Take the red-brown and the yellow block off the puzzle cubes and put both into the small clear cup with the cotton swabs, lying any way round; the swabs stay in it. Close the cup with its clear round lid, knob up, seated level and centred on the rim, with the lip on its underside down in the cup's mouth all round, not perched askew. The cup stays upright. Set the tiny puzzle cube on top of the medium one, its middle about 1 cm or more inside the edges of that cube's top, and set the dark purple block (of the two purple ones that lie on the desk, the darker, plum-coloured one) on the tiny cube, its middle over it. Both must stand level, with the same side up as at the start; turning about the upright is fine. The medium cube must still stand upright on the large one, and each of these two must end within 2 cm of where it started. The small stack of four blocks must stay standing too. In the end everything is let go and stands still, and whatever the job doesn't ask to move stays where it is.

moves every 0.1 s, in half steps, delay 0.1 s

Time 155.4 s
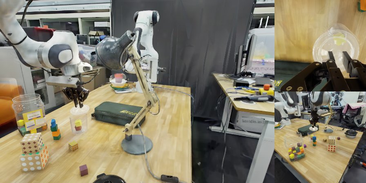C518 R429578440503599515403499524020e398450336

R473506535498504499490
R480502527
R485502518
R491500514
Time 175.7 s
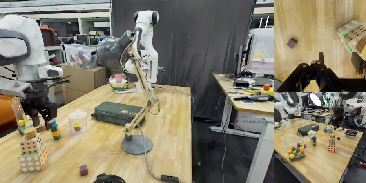C518 R420573378500600499406501533053e386428300

R566534505501462503500
R573544508501460503500
R578550507504456501500
R566546510504464501500
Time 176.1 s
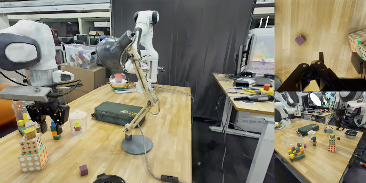C518 R429577375500600497401500514053e390429304

R571554507504462501500
R575560509504458501500
R564552511504464501500
R566562512504462501500
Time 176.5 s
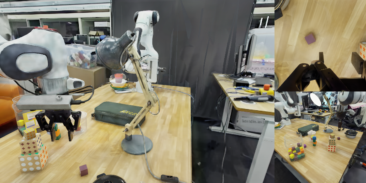C518 R438582373500600497400500494053e394432309

R563568513504458501500
R552562515506464502500
R545566515506466502500
R539562515506470502500
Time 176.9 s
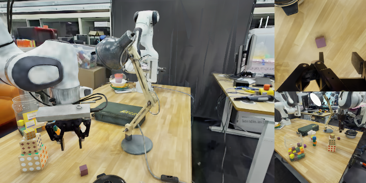C518 R446590371500600497403500476053e400436314

R534558518506472502500
R527548520506478502500
R523544520506482502500
R519540519506484502500
